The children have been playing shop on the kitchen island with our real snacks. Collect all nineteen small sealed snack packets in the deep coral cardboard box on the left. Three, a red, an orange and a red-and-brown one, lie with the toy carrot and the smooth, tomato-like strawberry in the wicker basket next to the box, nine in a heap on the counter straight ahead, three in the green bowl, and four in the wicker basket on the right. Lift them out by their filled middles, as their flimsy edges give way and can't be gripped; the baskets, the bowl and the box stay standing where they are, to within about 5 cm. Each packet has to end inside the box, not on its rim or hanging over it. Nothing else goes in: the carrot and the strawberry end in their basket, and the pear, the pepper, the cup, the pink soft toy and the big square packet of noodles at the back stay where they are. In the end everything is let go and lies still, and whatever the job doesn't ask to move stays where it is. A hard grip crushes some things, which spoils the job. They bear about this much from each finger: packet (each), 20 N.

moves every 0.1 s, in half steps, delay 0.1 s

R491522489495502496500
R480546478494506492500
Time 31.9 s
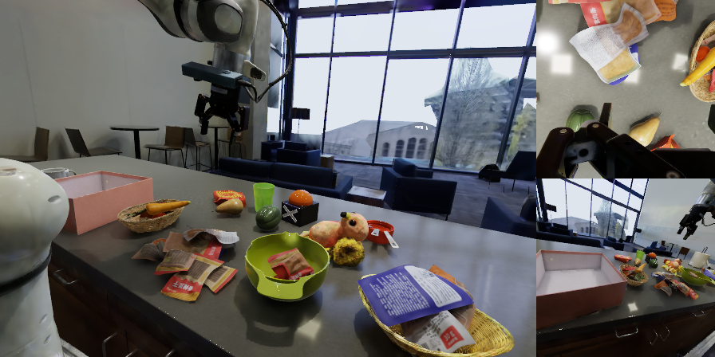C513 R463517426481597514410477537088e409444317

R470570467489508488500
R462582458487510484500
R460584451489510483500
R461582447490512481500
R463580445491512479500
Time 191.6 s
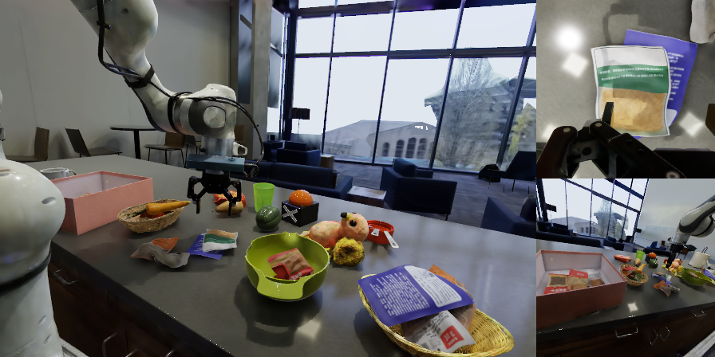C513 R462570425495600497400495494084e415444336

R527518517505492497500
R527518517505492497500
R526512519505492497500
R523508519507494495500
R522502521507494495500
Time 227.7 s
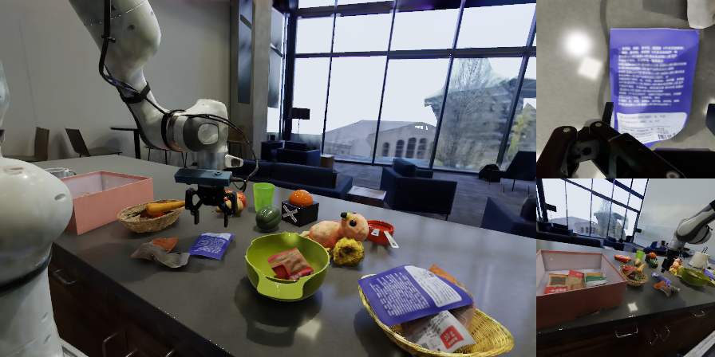C513 R459579426499600499401499513084e417445340

R504534508501498498500
R504534511
R504536511
R504536511
R505536509
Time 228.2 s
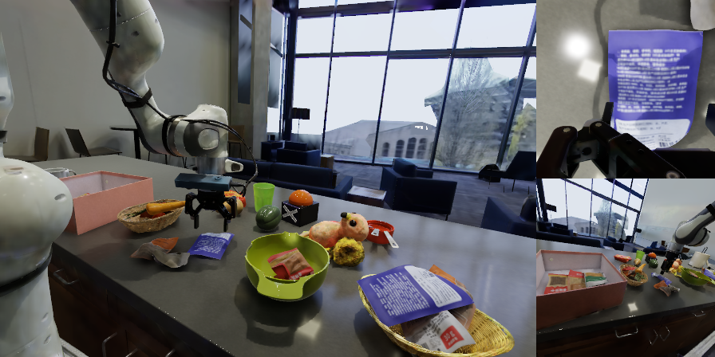C513 R459582426499600498401499513084e418446343

R505532509
R505532509
R504532508
R504532508
R504534508
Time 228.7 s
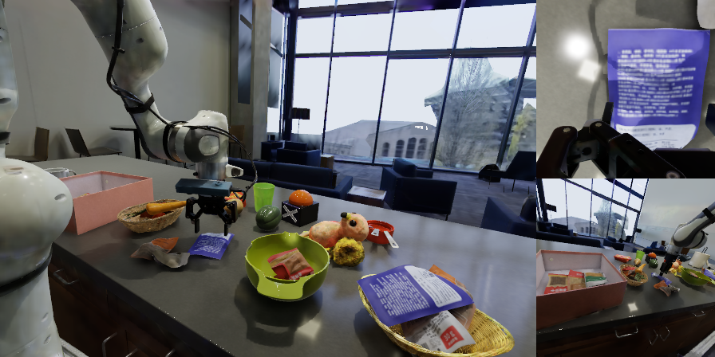C513 R459586427499600498401499513084e419447346

R504534508
R504536508
R502534507504496498500
R502534507504496498500
R502534507504496498500
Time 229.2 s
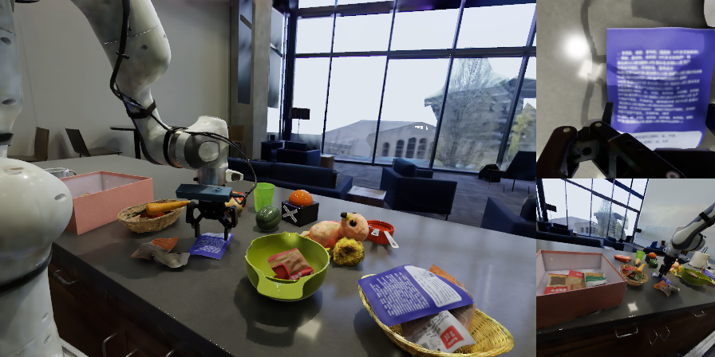C513 R459590427499600498401500513084e420448348

R502534507
R503528505
R503522505
R503516505
R503514505
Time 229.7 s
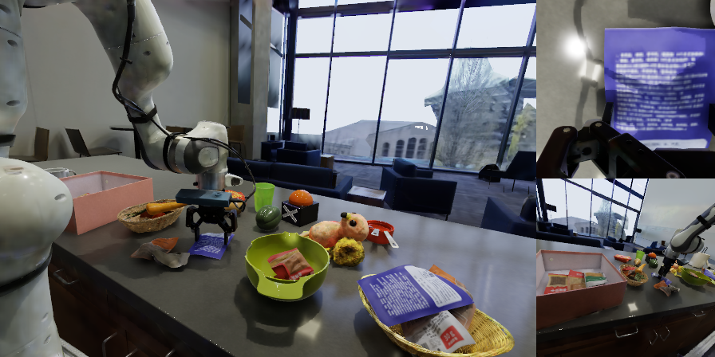C513 R459592427499600498401500513084e421448350

R503512505
R502512504
R503510503
R502506501
hold
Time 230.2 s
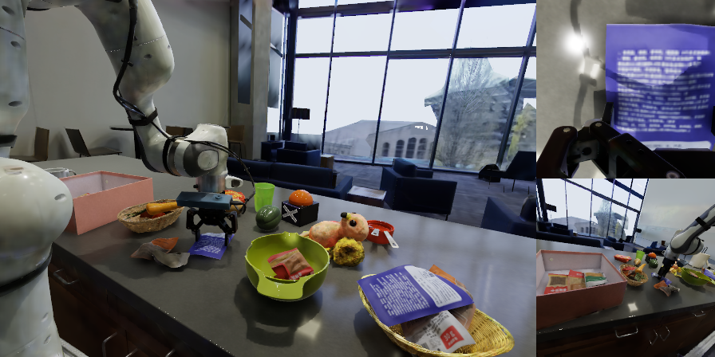C513 R459594428500600500401500511084e421449351

hold
hold
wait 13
R500498500500500500484
R498500499500500500484
R498500499500500500486
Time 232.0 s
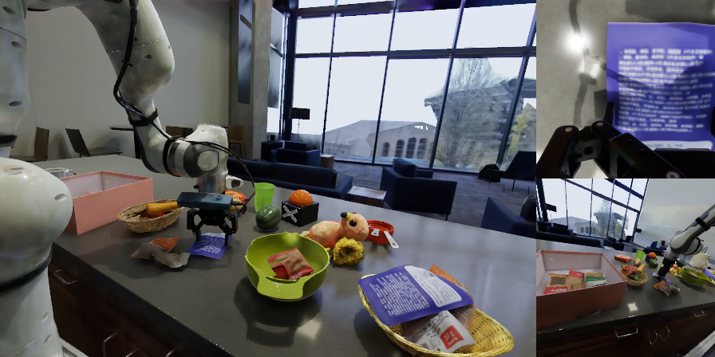C513 R460594428500600500401500511073e421449352

hold
hold
hold
R498500499500500500506
R498500499500500500506
R498500499500500500505
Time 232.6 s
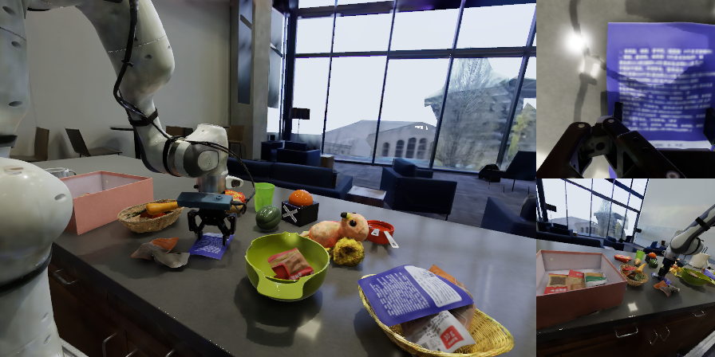C513 R460594428500600500401500511074e421449352

hold
R498500499500500500493
R498500499500500500493
R498500499500500500494
hold
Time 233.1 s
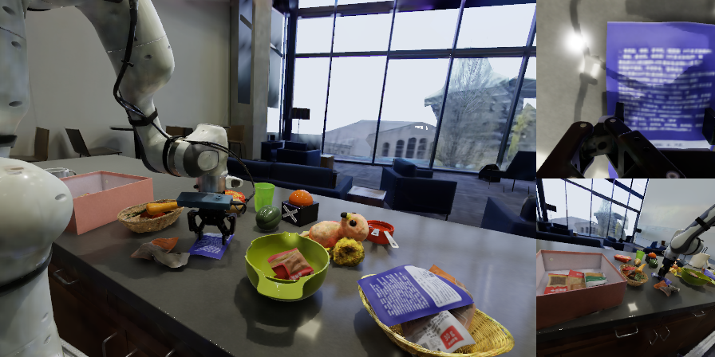C513 R460594428500600500401500511067e421449352

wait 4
R500500500500500500505
R500500500500500500505
hold
hold
R502500501500500500494
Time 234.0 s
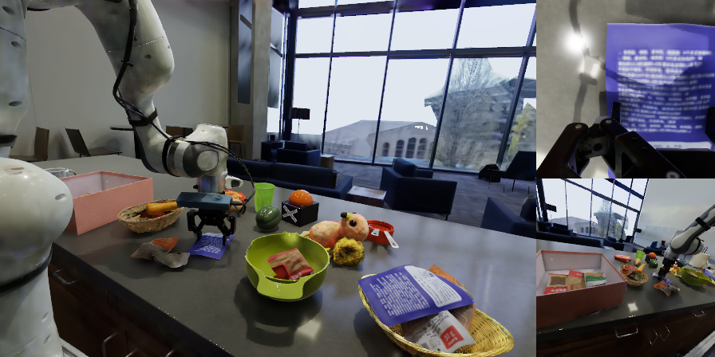C513 R459594428500600500401500511072e421449351

R502500501500500500494
R502500501500500500495
hold
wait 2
R499502502500500500505
R499502502500500500505
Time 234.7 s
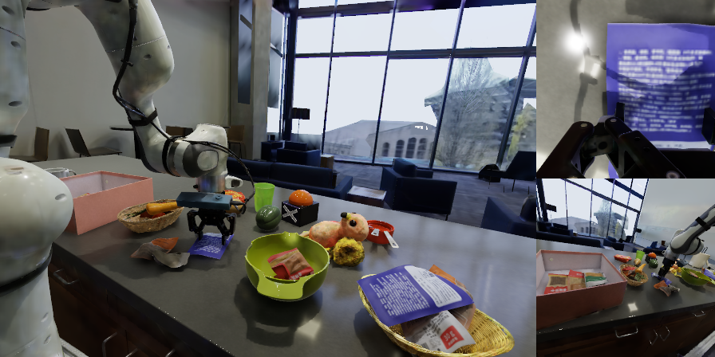C513 R459594428500600500401500511066e421449351

R499502502500500500505
hold
R499502502500500500494
R499502502500500500494
R499502502500500500495
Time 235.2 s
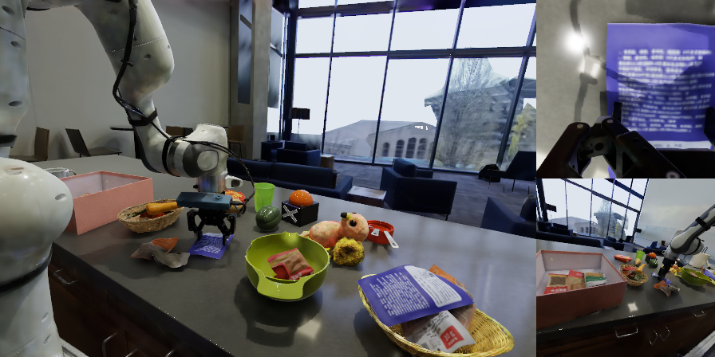C513 R459594428500600500401500511066e421448351

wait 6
R499484502
R499464502
R499432502
R500404500
R501378498
R504364495
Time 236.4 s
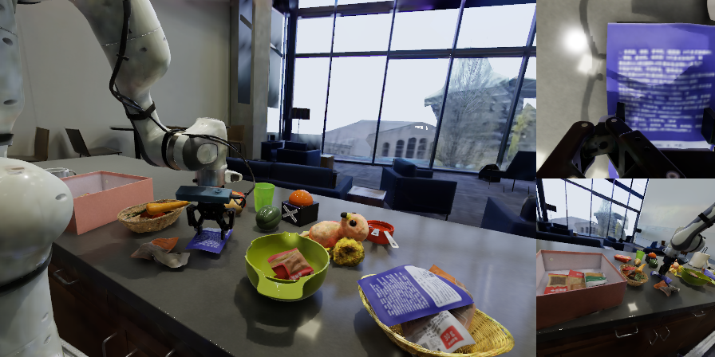C513 R459586429499600501401499511066e419447346

R505394494
R508430491
R509464489
R509486489494502498500
R512492489494502498500
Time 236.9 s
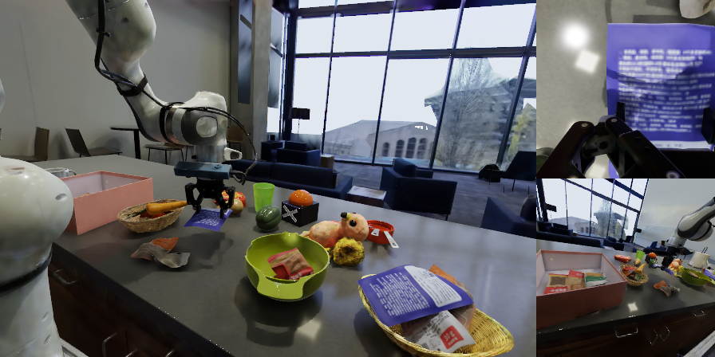C513 R458574429498600502401498511066e416445337

R512492492
R513490497
R508492499
R506494500
R503496500
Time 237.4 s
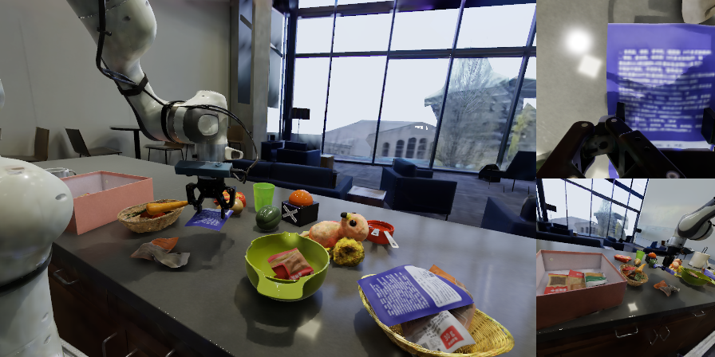C513 R459573428500600500401500511066e415445337

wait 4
R478488508
R456474518502502501500
R422452534502504504500
R395436548503504505500
R373424555504506508500
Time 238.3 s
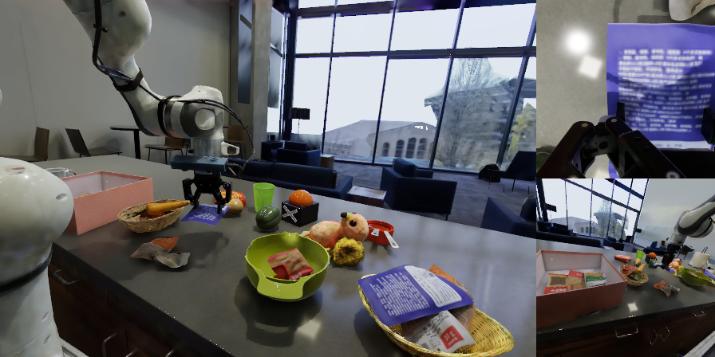C513 R453568431500600499401500513066e414444335

R361420561505506509500
R370432555504506511500
R382446550504506511500
R395460545504506511500
R421478535502506510500
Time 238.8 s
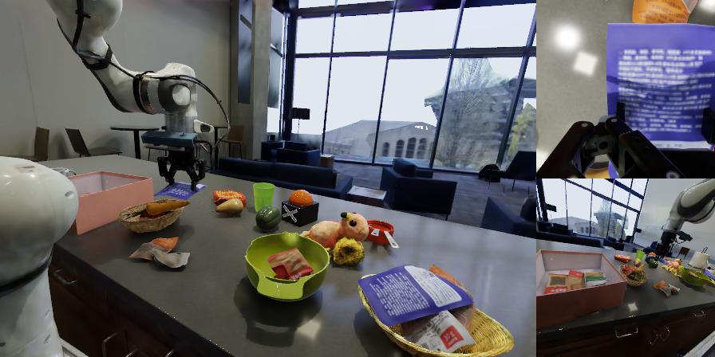C513 R432554440498600502401498515066e410444331

R419486537501506511500
R413490539501506511500
R399492546501506511500
R413496542501504511500
R409504544501504511500
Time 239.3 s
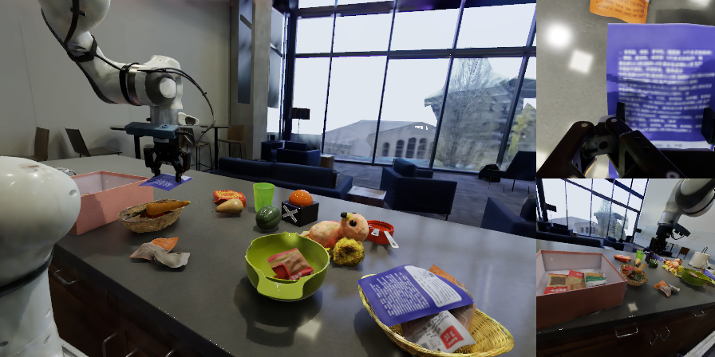C513 R419550445496600503402496518066e408444331

R406508547500504513500
R398510550500504513500
R413512545499504510500
R409512546499504510500
R406512549501504511500
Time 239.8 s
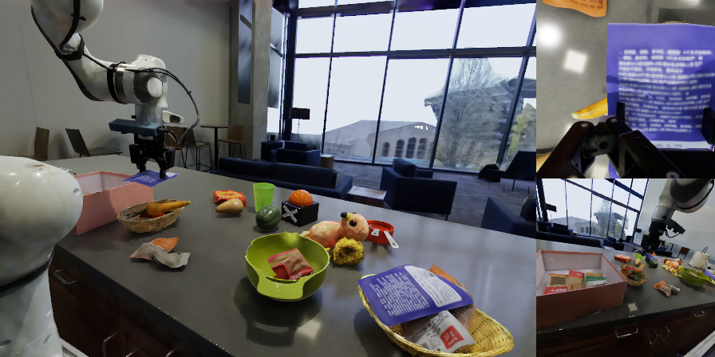C513 R406550450494600503402494520066e407444335

R397512554500504513500
R410512548501504511500
R408512551501504511500
R404514552501506511500
R393512556501506514500
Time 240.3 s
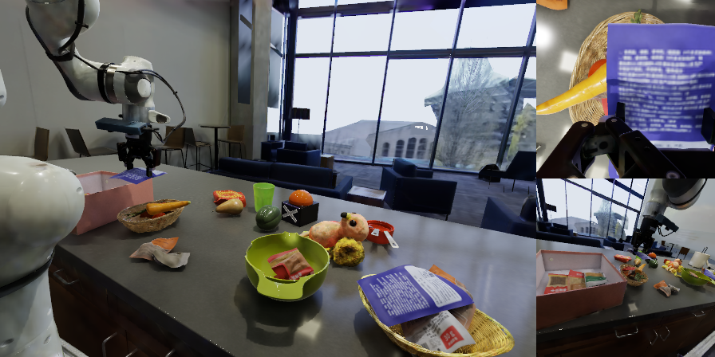C513 R393550456493600504403492521066e407445341

R409514549503504513500
R405514551503504513500
R404516552503504513500
R393514556503506513500
R408514548501504511500
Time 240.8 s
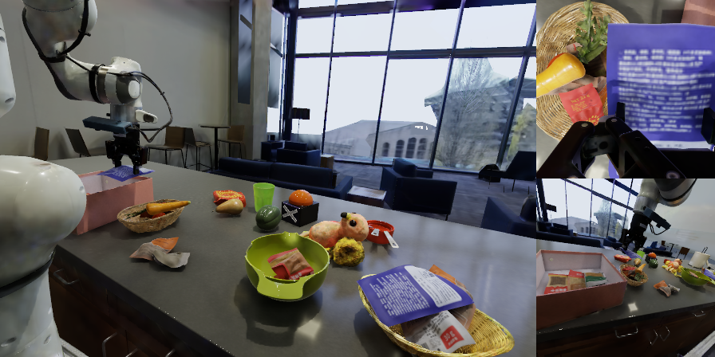C513 R379550462490599505403489523066e406446347

R405516551501504511500
R404516552501504511500
R396516556501506511500
R411516550501504508500
R408518551501504508500
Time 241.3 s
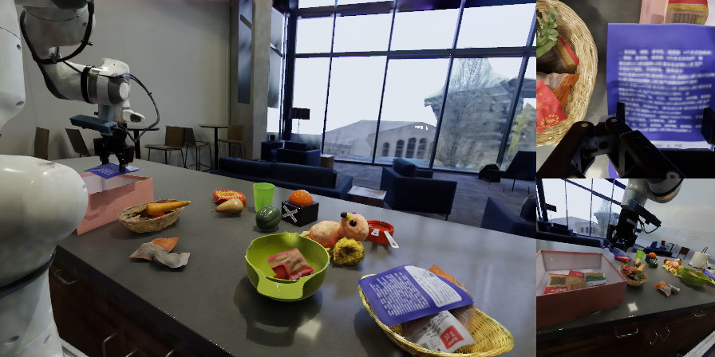C513 R365549468486599505404485526066e404449354

R408518553501504508500
R398518556501504508500
R415518549502502507500
R411520550502502507500
R407518552502504507500
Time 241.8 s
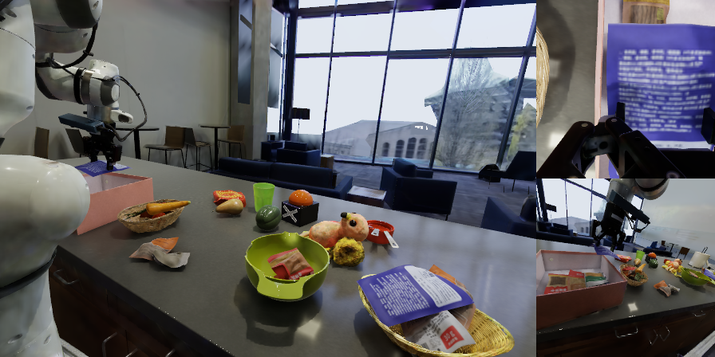C513 R352549474484598506405483527066e402453362

R397518554502504507500
R410518548500502506500
R408522548499502507500
R405526548499504507500
R398526550499504507500
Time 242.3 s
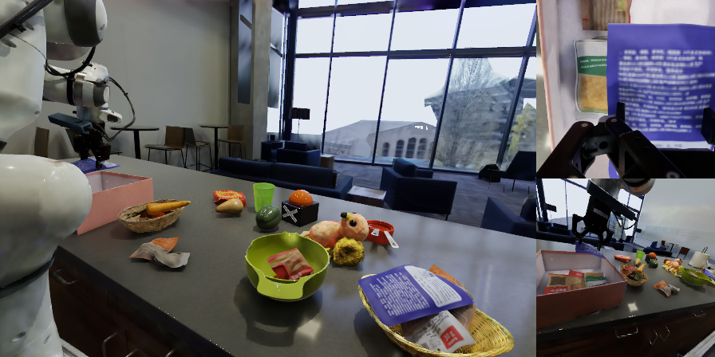C513 R338549481481598508406480529066e398457369

R413526542498502506500
R418546538498502506500
R422564537498502506500
R421580538498504506500
R433570533498504506500
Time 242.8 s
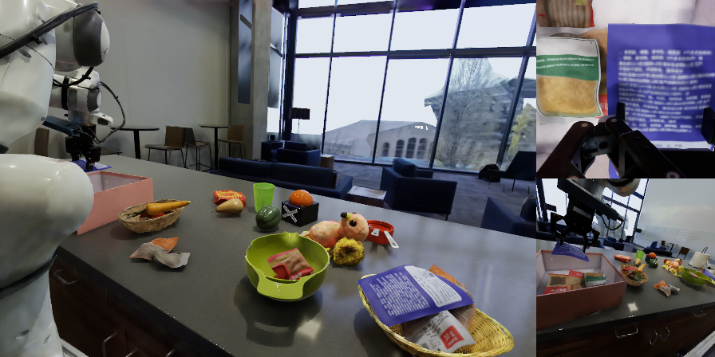C513 R326554486480598508407478531066e394464377

R444582529500502506500
R458588525
R466592521
R469588518
R473568517
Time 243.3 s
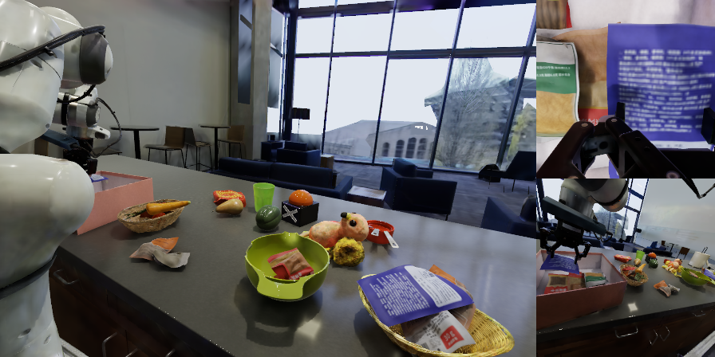C513 R321566489478597507408477532066e392470383

R476558513
R477550512
R478548510
R478546510
R479546509
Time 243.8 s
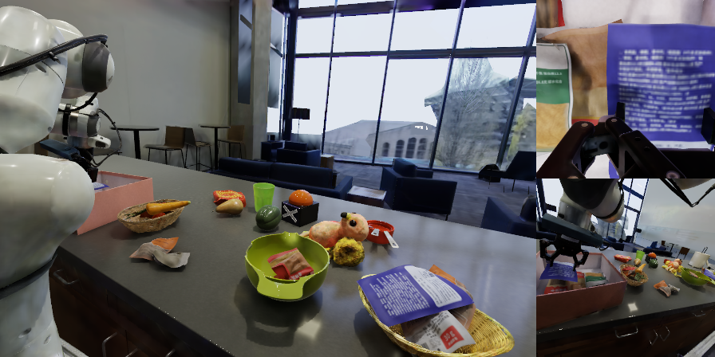C513 R320573489478597507408477532066e391473386

R479544509
R479544509
R479542509
R481540507
R481534507
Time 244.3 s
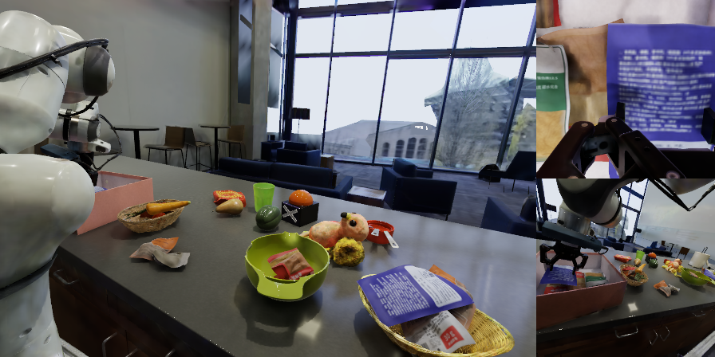C513 R320577489478597507408477532066e390475387

R482528509
R482524509
R484522507
R484522507
R482524506
R483522504
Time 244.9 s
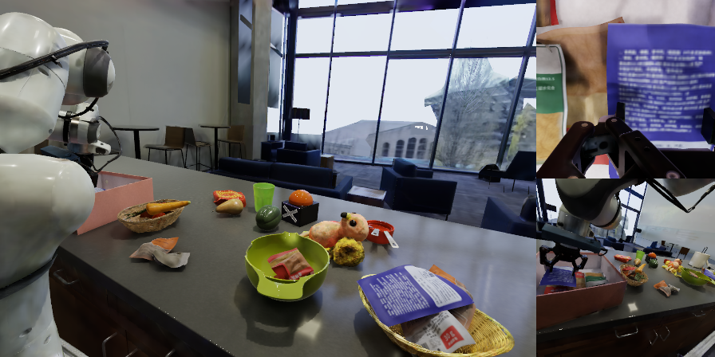C513 R319578490478597508408477531066e390476387

R487516503
R495508503
hold
R502494501
R501494498
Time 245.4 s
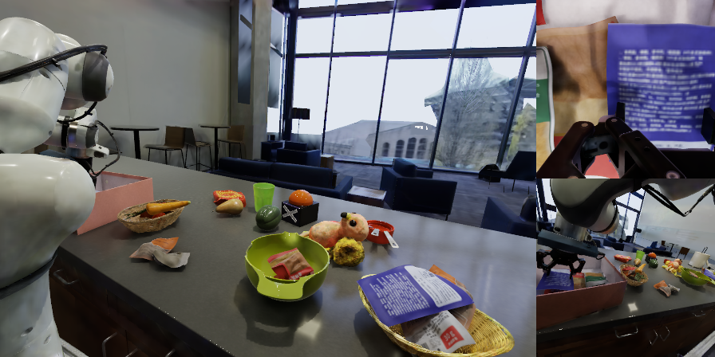C513 R317581491478597509408476531066e388477388

R500496497
R501498496
R501498496
R501498496
R501498496
R501498496
R501498496
R501498496
R501498496
R501498496
R501498496
R502498494
R501498496
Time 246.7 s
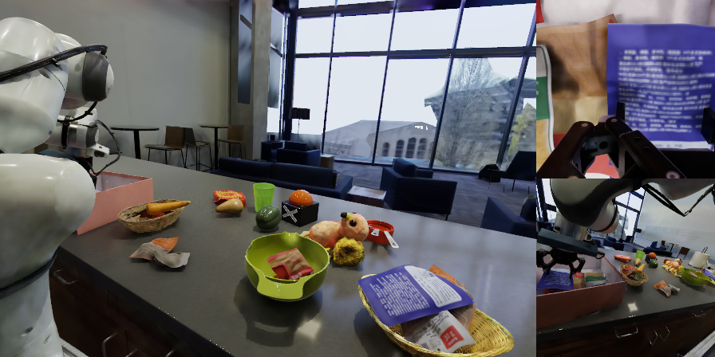C513 R317580491477597508408476532066e388477388

R501498496
R503504497
R503510497
R501518498
R501518498
R501524498
R500528500
R500532500
R500534503
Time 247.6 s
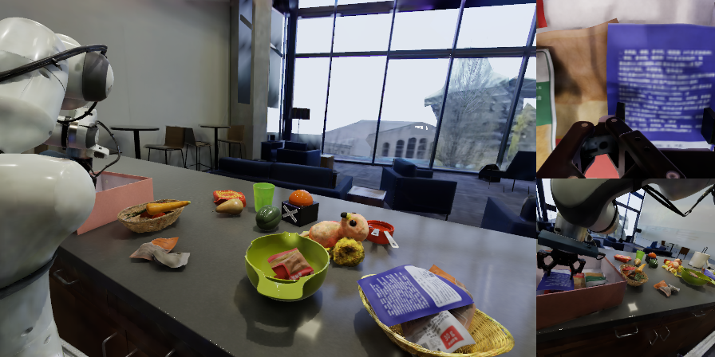C513 R317582490478597507408477532066e388477388

R499534504
R499530507
R498530509
R499532510
R499536510
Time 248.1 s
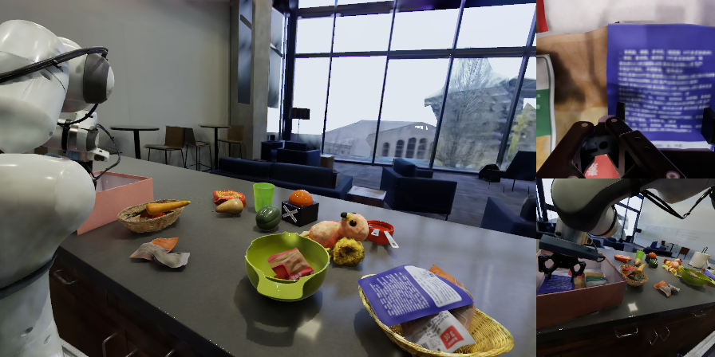C513 R317584489478597506408477532066e388478389

R500500500500500500500
R500500500
hold
hold
hold
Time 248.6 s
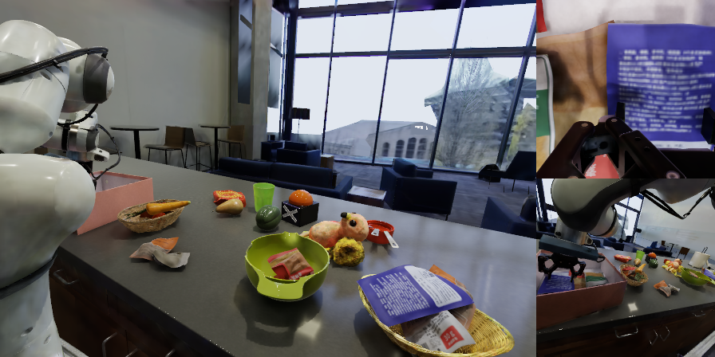C513 R317584489478597506408477532066e388478389

hold
R502500501500500500516
R502500501500500500516
R503492500500500500514
R506484500500500500505
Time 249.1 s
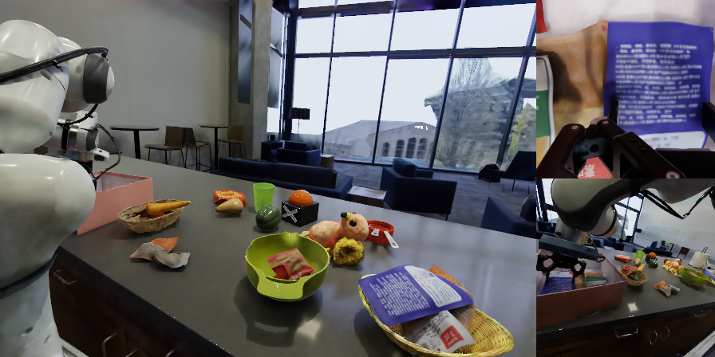C513 R317584489478597506408477533082e388478388

R507456498
R508432496
R515396492
R522370487
R547368466497512497493
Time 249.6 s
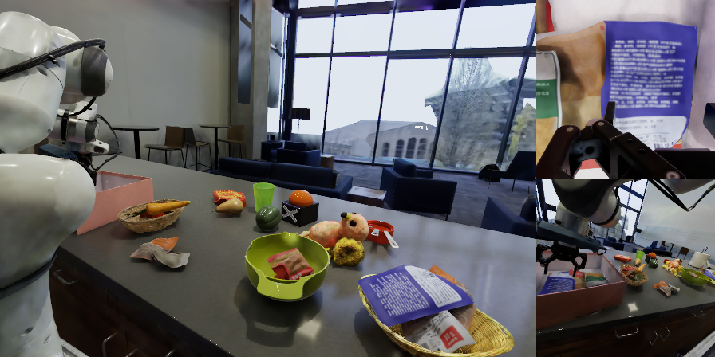C513 R319571489478597506408477533082e390472384

R571376447495522496493
R586418434493526496494
R595458423494526495500
R597488422494526495500
R577506434494520495500
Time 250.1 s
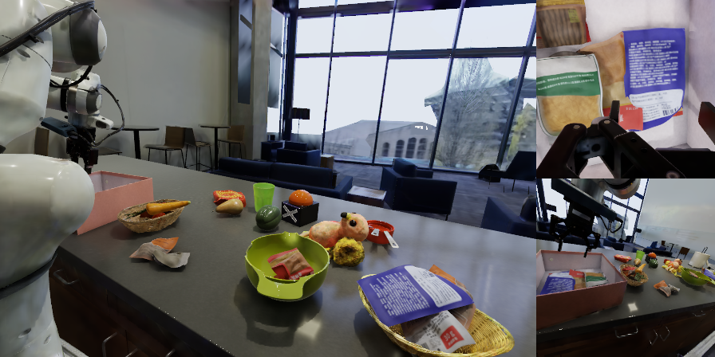C513 R331553481480598505413480545074e395461373

R574510437495520496500
R574510437498522496500
R581510435498524496500
R566506446501520498500
R568504444501520498500
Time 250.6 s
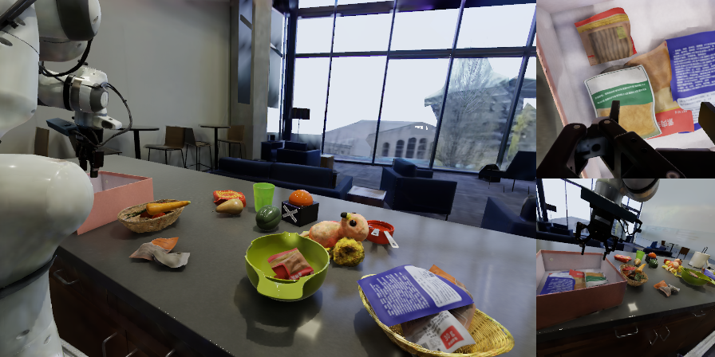C513 R344554471483599502419485556074e399454363

R570504444503522497500
R577506439503524497500
R565506450503520497500
R568504447503520497500
R569504446503522497500
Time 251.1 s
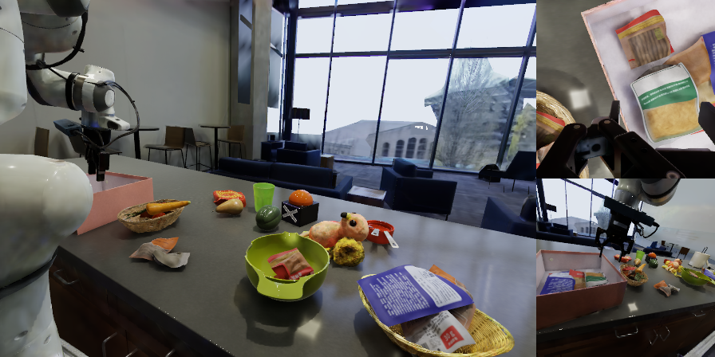C513 R356555462485599501425488566074e402449353

R576504441503524497500
R564504452504520498500
R565504450504520498500
R569504448503520497500
R576504444504524495500
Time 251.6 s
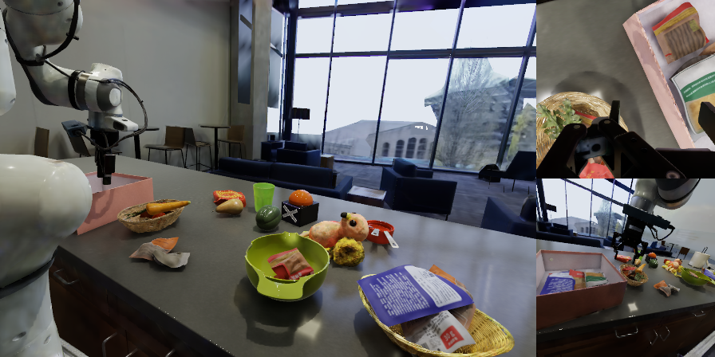C513 R369555452487599501434490574074e404446343

R563504453504520495500
R564502452504520495500
R568502450504520495500
R576504446504522495500
R564502455504518495500
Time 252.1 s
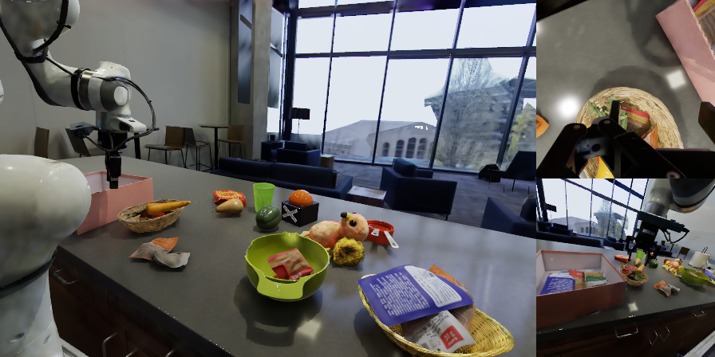C513 R381555443489599500443493582074e406444334

R567502452504520495500
R569502448504520495500
R578502445502522494500
R565502453502518494500
R568500450504520493500
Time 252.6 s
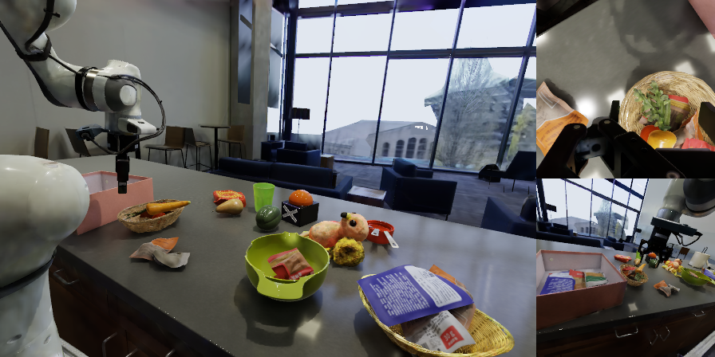C513 R394556434489599501454495589074e407444324

R571500447502520491500
R581500440501522490500
R572500451501518490500
R576500449501518490500
R581500447500518487500
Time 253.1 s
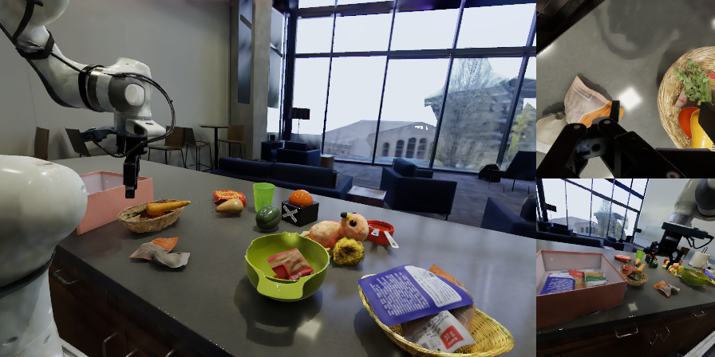C513 R404556426490599501465496594074e407444315

R589500441500520487500
R576500449500516487500
R578502448500518487500
R580504445500518487500
R589506441500520487500
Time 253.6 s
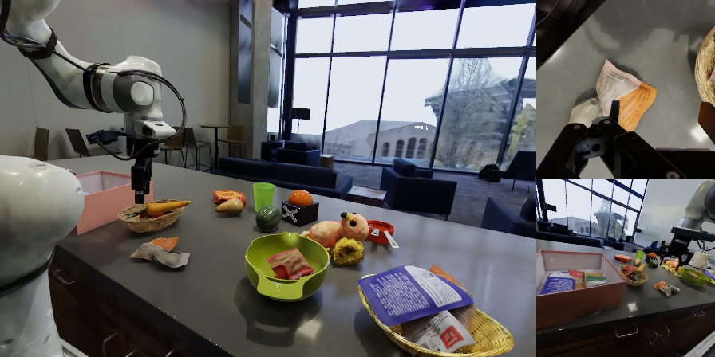C513 R417557417492600500476498597074e405446307

R575504451500516487500
R574518452500518487500
R571532453500518487500
R574544452500520487500
R568540463500516487500
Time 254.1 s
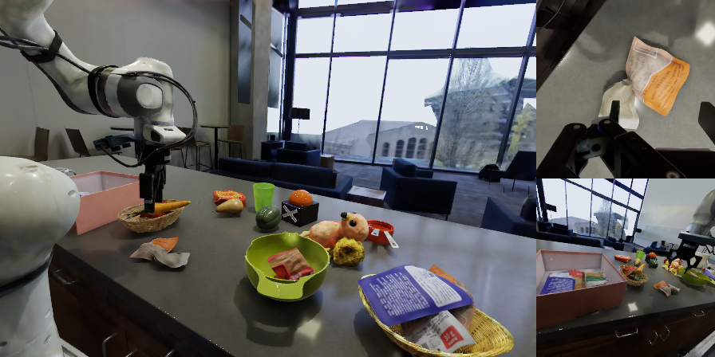C513 R428561407494600499488500599074e403447302

R556544474502514488500
R544542485503510487500
R538542492503506487500
R535540495502504488500
R533536499502504488500
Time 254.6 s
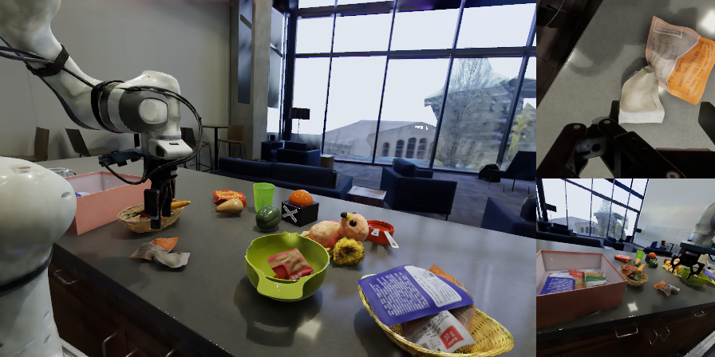C513 R433568403495600499495500600074e402447302

R531530500501504490500
R530528502501502490500
R529524503501502490500
R529524503503502490500
R529524503503502490500
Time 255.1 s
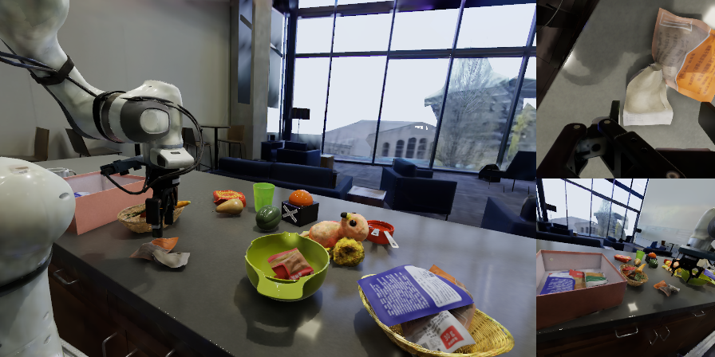C513 R435572402496600499498501600074e402446305

R527520502502500491500
R526514503501500490500
R523508506501498490500
R523506506502498491500
R522504508502498491500
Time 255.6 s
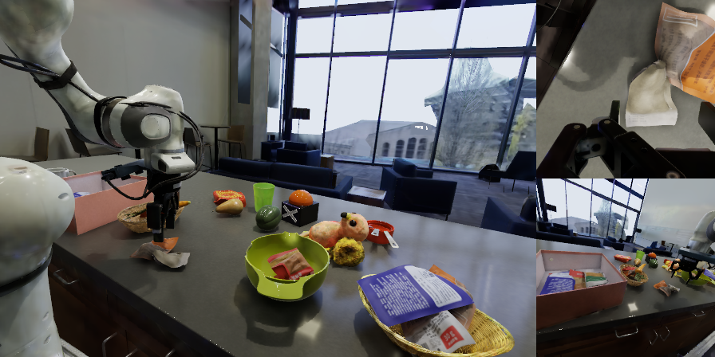C513 R435574401496600499499501600074e403446306

R522504508502498491500
R516504506501500493500
R510504503
R504502501
hold
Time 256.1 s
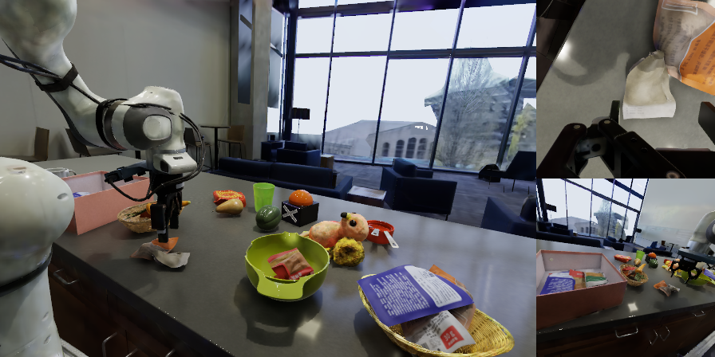C513 R438574402499600500499500600074e403446307

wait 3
R497504500
R496510499
R494516498
R494520495
R494518495
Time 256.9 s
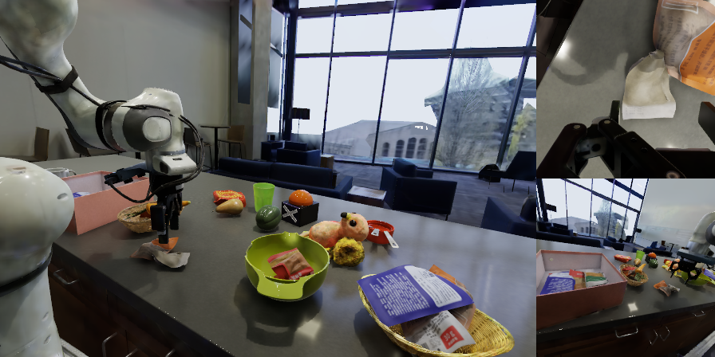C513 R438576402500600500499500600074e403445308

R495520496
R495520496
R496522499
R496522499
R496524499
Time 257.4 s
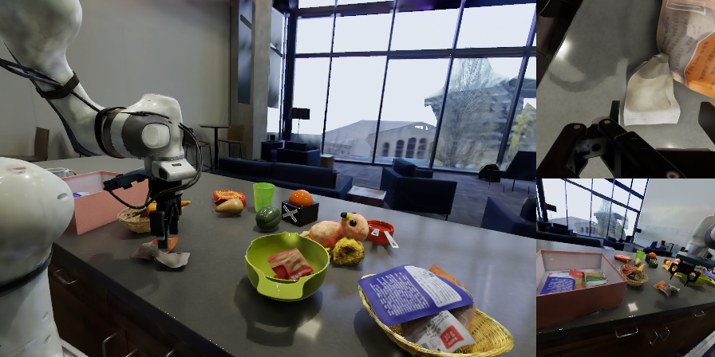C513 R438579401500600500498500600074e404445311

R494524498
R495524496
R494524498
R494522498
R496522499
